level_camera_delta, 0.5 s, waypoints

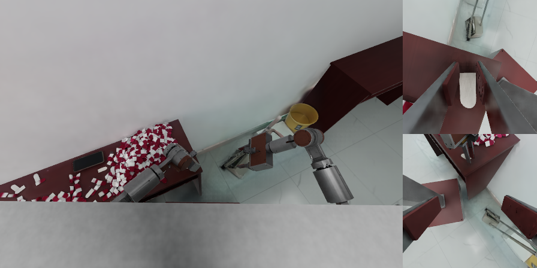R 185 776 323, -56 82 10, 18 1 98, 84. L -53 930 367, 26 94 21, 68 -2 -73, 22. Base. Camera 974, 0 86 51, 100 1 0

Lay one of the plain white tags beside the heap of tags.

R500500500500500500500 L524505496502505501498 B500500500
